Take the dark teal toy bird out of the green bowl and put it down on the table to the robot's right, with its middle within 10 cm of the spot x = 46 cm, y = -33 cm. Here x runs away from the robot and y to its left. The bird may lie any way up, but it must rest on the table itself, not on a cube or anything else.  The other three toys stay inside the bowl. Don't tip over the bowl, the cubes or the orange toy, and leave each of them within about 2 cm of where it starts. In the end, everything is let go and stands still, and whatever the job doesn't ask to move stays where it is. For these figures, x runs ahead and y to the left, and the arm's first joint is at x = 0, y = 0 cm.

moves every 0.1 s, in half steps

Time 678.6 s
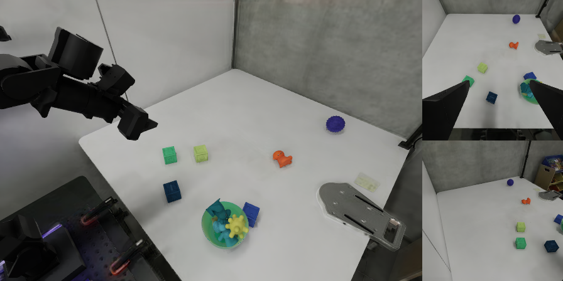C544 R459581349553566553571500430087

R504502501499502502500
R514510502501508509500
R528520503503516516500
R546530502505526525500
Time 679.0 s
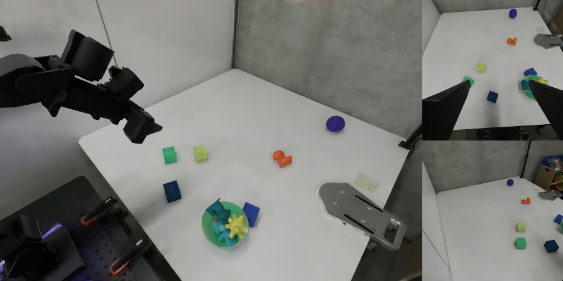C544 R464584350552570549565505424086

R556542501504536533500
R568554499505544537500
R575568497506550540500
R581578490507554542500
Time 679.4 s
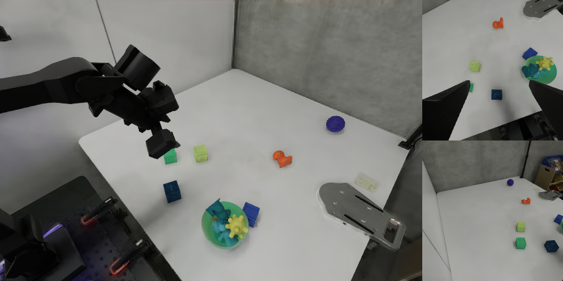C544 R475594350546580538540520410086

R581586484507560544500
R581594476507564544500
R578602468505566544500
R571606462504566541500
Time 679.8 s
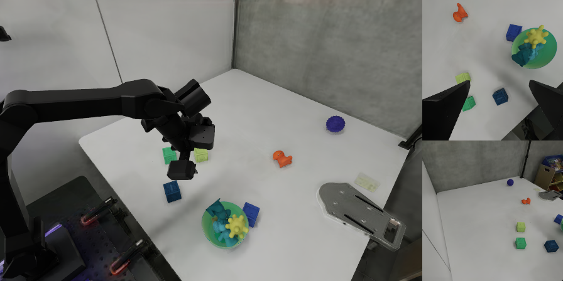C544 R493616343531593521483527405086

R564606460503564537500
R553600458502560532500
R543594457501556530500
R534584461500550527500
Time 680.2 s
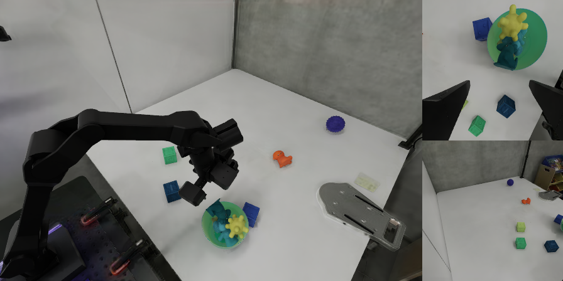C544 R502637335516598510441518421086

R526570464500542521500
R517552474499530515500
R509530484499518508500
R504512495501506504500
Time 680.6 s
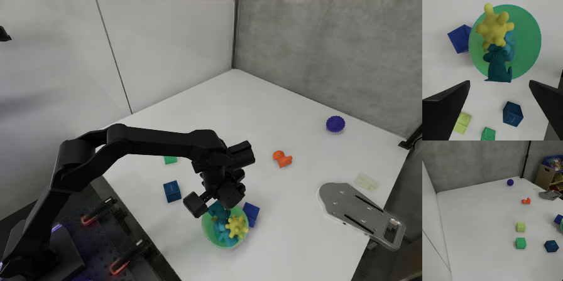C544 R505646330508599507426511434086

hold
hold
hold
hold
R502510501500500500495
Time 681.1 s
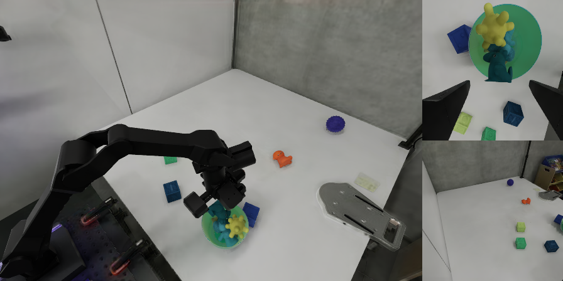C544 R505646330508599507426511434085

R502522501502500501495
R499532497503500503490
R499530497503500505493
R501530498503500505492
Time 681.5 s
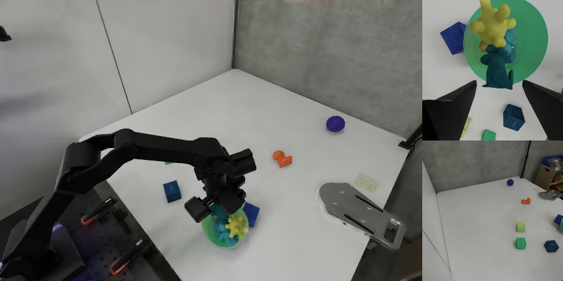C544 R505651330507599509426511434067

R501530498
R501520498
R500520500
R501526503
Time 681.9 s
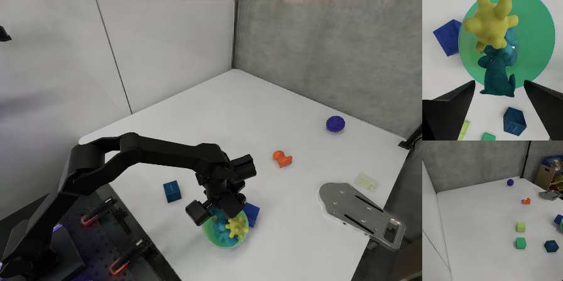C544 R505656330506599510425511434071

R501532503
R501526503
R501518503
R502516501
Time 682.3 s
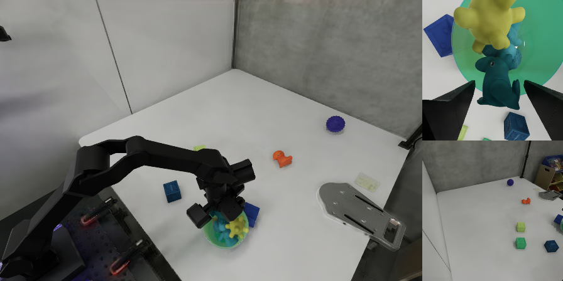C544 R505661330506599510426511434071

R502508501500500500495
R500504500502500501495
R500500500502500501490
R498500499500500500490
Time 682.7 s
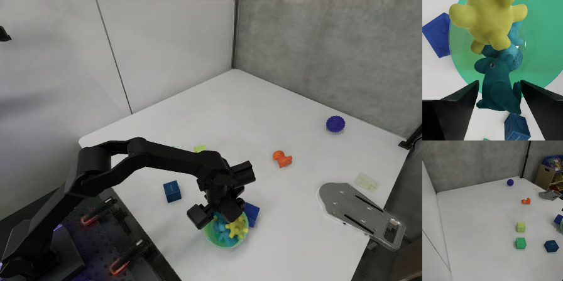C544 R505662330505599511426511434056

R498500499498500499490
R500500500500500500490
R503500499500500500495
R500500500500500500490
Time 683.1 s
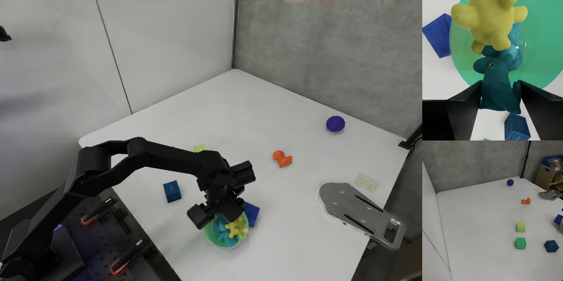C544 R506662330505599510426511434049

R498502499499500502495
R498502499499500502495
R500486500500500500495
R494476504500500500505
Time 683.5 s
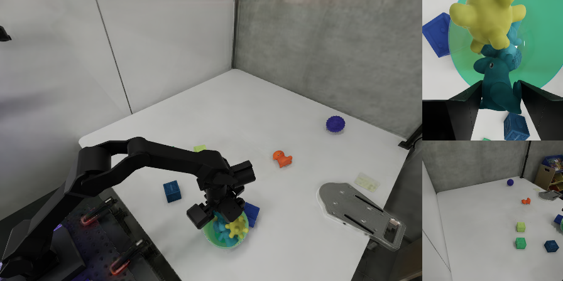C544 R505662330505599510426510434048

R494470504
R496470505
R499470502
R497468501
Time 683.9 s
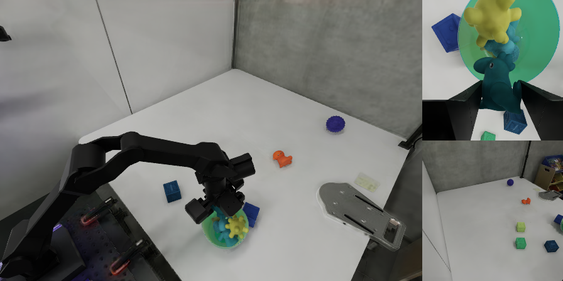C544 R504655331505599510426510434048

R497468501
R498468499
R498468499
R499468502
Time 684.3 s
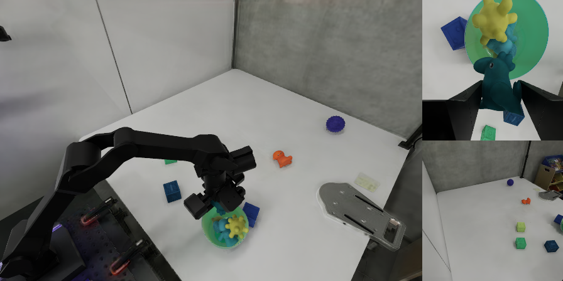C544 R504649331505599510426510434048

R500468500
R500480500
R500482500
R500476500
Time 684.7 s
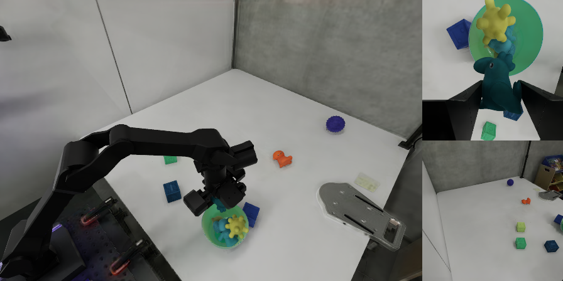C544 R504645331505599510426510434048

R500468500
R501468498
R501468498
R498468499
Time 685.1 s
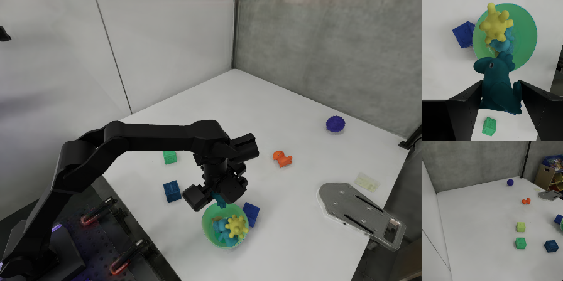C544 R504639331505599510426510434048

R498480499
R501478503
R500474500
R500468500
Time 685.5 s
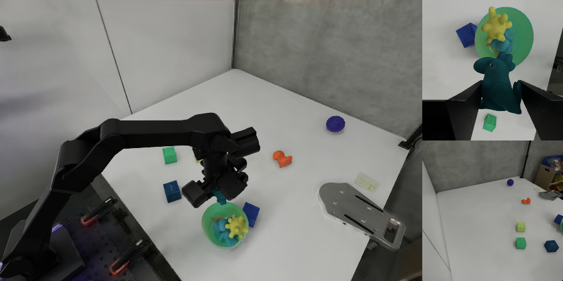C544 R504634331505599510426510434048

R498470499
R498468499
R500468500
R500478500
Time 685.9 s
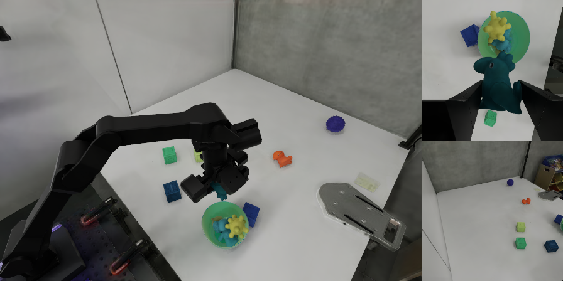C544 R504628331505599510426511434048

R500492500
hold
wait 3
R519510487499498496500
R570538460501494485500
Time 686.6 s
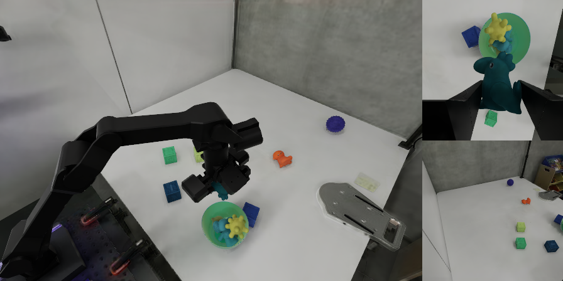C544 R507629330507599511426512433048

R625572414498490474500
R656592374492488466500
R651596351488488465500
R622582359487488468500
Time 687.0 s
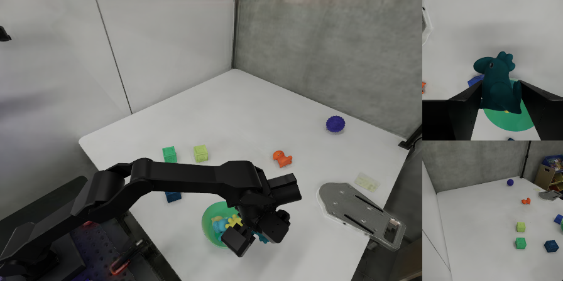C544 R534648305527596508436524427048

R574556402490492480500
R529522461494496492500
R505502497
R501498503
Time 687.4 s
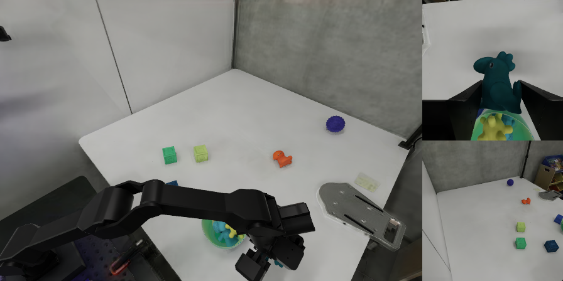C544 R541653297533594505440525424048

hold
hold
hold
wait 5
R501510498
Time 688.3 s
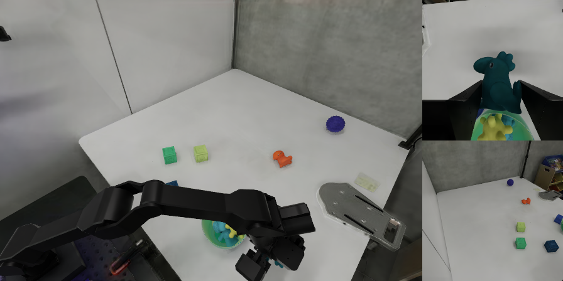C544 R541653296533594505440525424048

R500522500
R500532500
R499534502499500504500
R500532500
